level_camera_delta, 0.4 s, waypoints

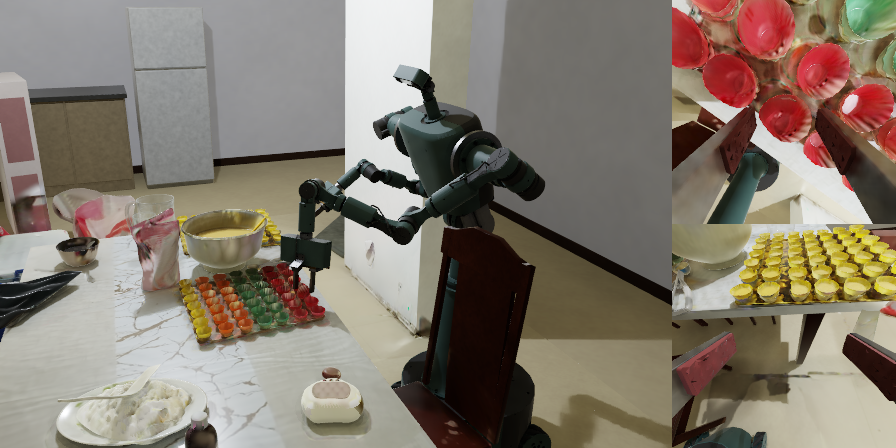R -105 756 2183, -75 60 -28, -32 5 95, 86. L -93 777 1601, -5 98 -17, -85 5 53, 46. Camera 827, 0 34 94, 100 0 0

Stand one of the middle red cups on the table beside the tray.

R500500500500500500500 L499509500501500501501
